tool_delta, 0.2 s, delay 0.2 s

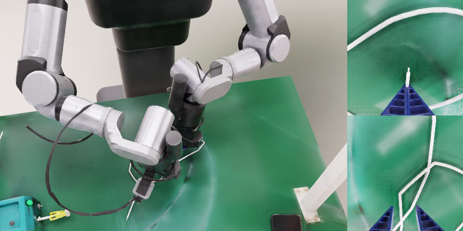R -36 1083 456, 2 100 5, -89 0 45, 29. L 11 1107 528, -13 97 -22, 86 0 -50, 3. Camera 1123, 0 86 51, 100 0 0

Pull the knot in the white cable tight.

R581534497501506509501 L500500500500500500497
